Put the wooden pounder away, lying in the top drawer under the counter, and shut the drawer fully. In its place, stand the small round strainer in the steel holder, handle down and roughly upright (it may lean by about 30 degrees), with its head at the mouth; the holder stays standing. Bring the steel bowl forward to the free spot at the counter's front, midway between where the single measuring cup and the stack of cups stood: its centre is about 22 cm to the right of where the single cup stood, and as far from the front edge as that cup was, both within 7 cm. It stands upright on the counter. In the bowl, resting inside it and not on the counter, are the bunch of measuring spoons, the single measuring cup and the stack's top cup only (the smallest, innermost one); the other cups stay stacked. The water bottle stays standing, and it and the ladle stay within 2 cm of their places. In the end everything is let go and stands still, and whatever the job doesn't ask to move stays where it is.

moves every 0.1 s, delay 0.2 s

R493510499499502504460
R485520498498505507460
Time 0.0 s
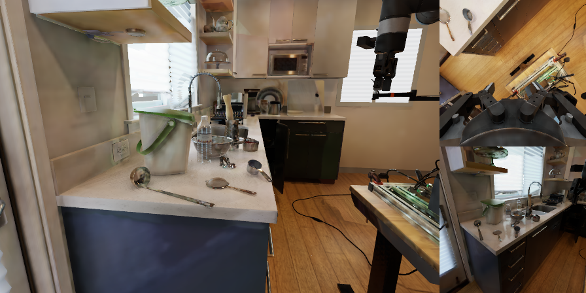C513 R631498436498600499575501566085

R472539497496509513460
R465549496494512517466
R460558495493514520481
R459559494493515520491
R459560494493515520500
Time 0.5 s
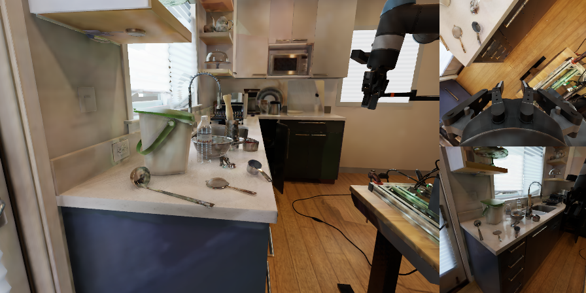C513 R618514435477597495581522554034

R459560494493514520500
R460560494493514520500
R460561494493514520500
R462558494493513519500
R475540495495508513500
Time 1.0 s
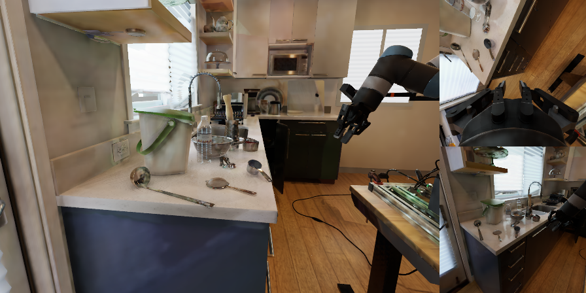C513 R600537434448585495579550534034

R476539494495509512500
R485524496497506508500
R476540494495509512500
R470544495495510515500
R460561493492514520500
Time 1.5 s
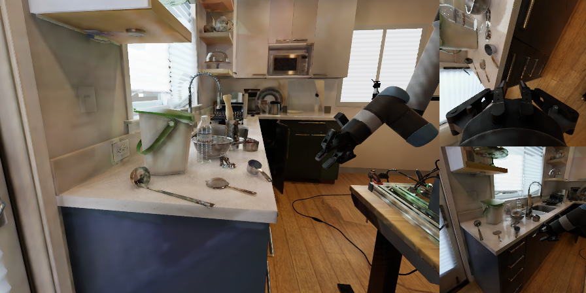C513 R587555432429570499569570518034

R460560494493514520500
R465553495494512518500
R470547495495511515500
R479533497496508511500
R485525497497506507500
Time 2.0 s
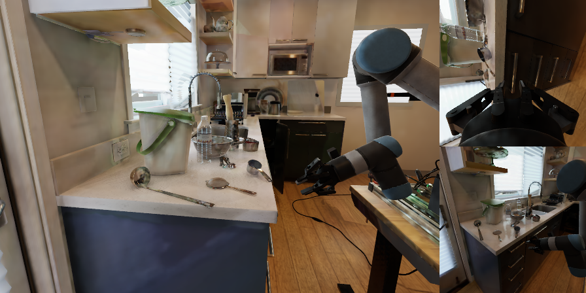C513 R569580430412546510546589499034

R494512498498502503500
R498506498
R502502499
R502502499
R502502499
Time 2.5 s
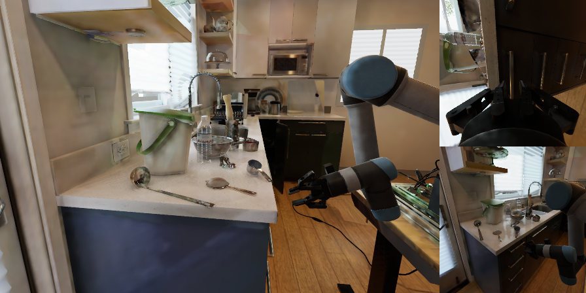C513 R565585430409540513540592494034

hold
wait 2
R489505502
R477508503
R466512505
R464513505
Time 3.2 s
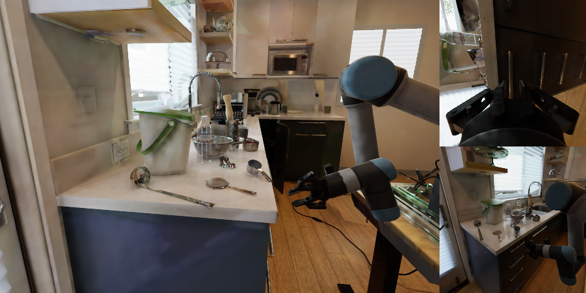C513 R562587430409540513540591494034

R468512505
R474509503
R486505501
R494502500
hold
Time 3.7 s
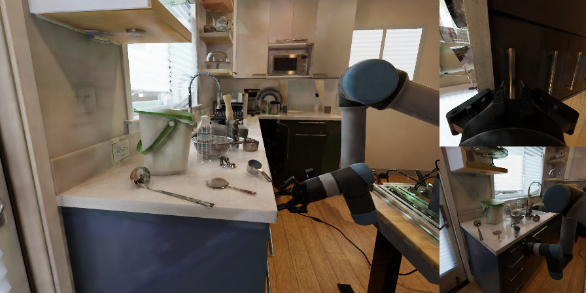C513 R550591432409541513540591494034

hold
hold
R500500500500499500466
R500500500500499500466
R500500500500500500467
R500500500500500500483
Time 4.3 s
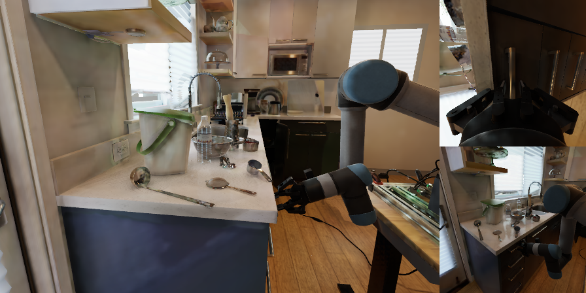C513 R549592432409541512540591494017

R500499501500500500487
R499498501500500500487
R500498500500500500487
hold
hold
hold
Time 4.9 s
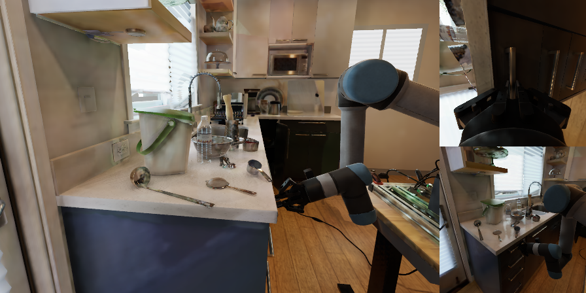C513 R549591432409541512540591494014

R513499499500500495490
R527499497499500491490
R544499495498500485490
R551499494498500484490
R555499493498500482490
R555500493498500482490
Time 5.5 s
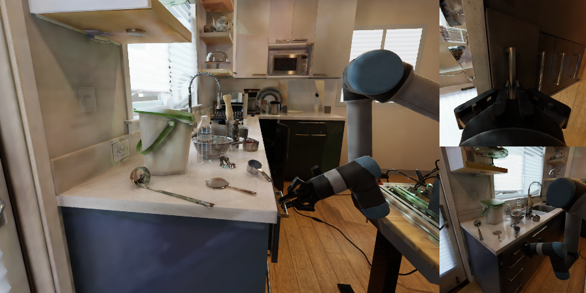C513 R560592431415552511551585493014

R555500493497500481490
R555500494497500481490
R555500494498500482490
R556500494498500482490
R555500494498500482490
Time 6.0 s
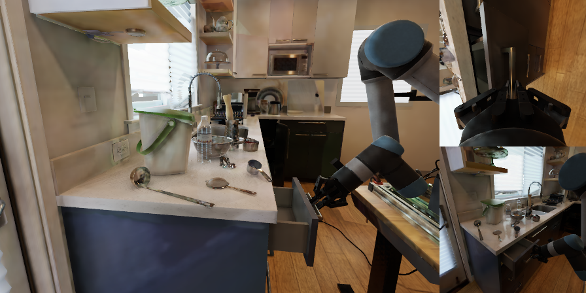C513 R587592427436576508576564489013

R554500494498500482490
R542500496498500486490
R532500497499500490490
R515500500499500495490
R507500501
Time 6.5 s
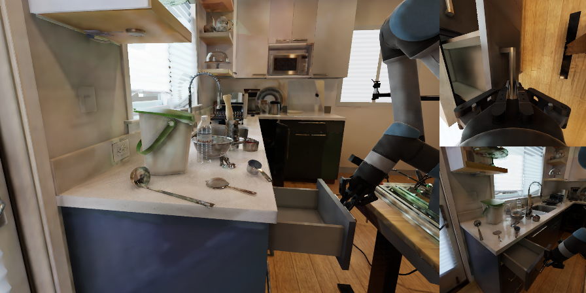C513 R608592424456590505589544488013

hold
hold
hold
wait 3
R501499502501501500514
R501499502501501500513
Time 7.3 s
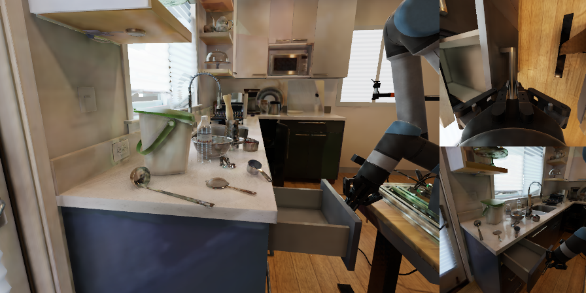C513 R610592423458590505590543488013

R506487501501500500513
R511475500500500500505
R514452502503497500500
R512439505505494500500
R494431516512484500500
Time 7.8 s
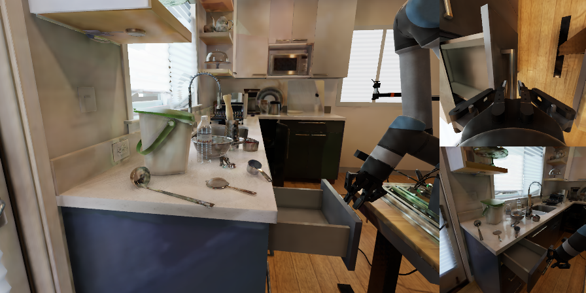C513 R613586423458591506590542488026

R479435525516478501500
R465439533521473501500
R464441534521473501500
R461442534522472500500
R461441534521472500500
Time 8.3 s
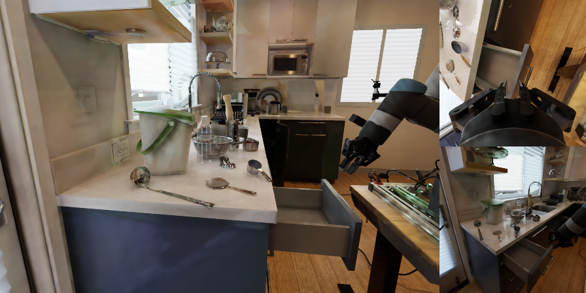C513 R605555434455588514587540529026

R461441533521472500500
R462441534521472500500
R462442533521472501500
R461442533521472501500
R465447529519475501500
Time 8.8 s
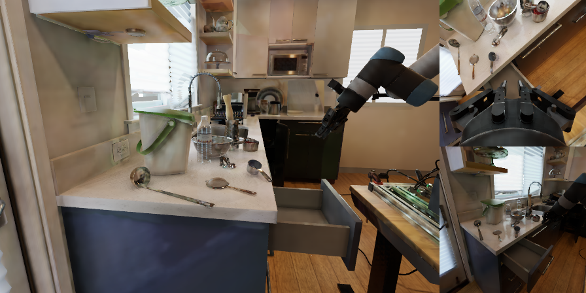C513 R588529449447582520563522574026

R469452527517477500500
R478466519512484500500
R484476514509489500500
R492490506504495500500
R496496503
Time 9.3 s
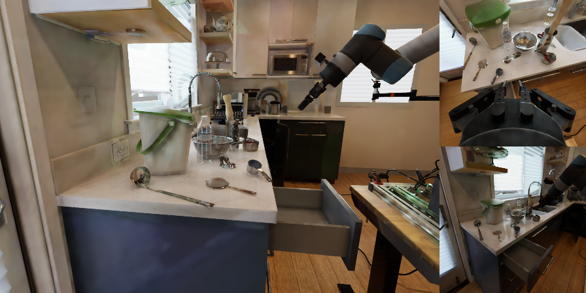C513 R575510460440577522536501593026

hold
hold
hold
R494500513500501502540
R488500524500502504540
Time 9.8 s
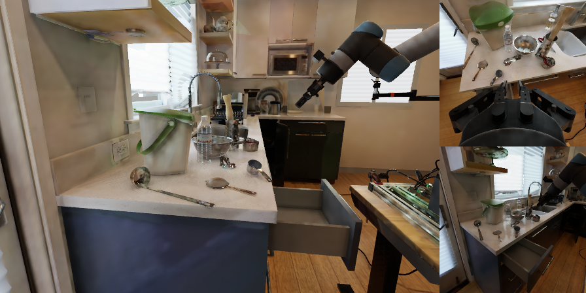C513 R574509461440577522534500594026

R478501545501504507540
R471501555502505509535
R467501566502506511523
R467501566502506511511
R467501567502507511500
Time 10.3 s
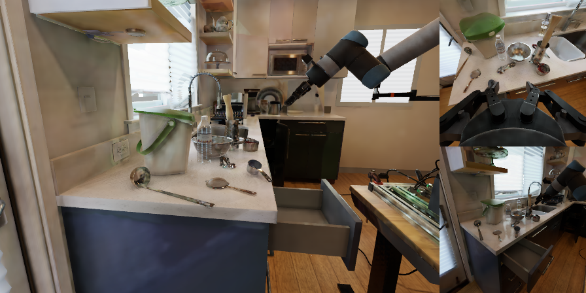C513 R565509480433569527539502592074

R466502566502507510500
R466501566502506511500
R467502566502506511500
R467501566502506511500
R467502566501506510500
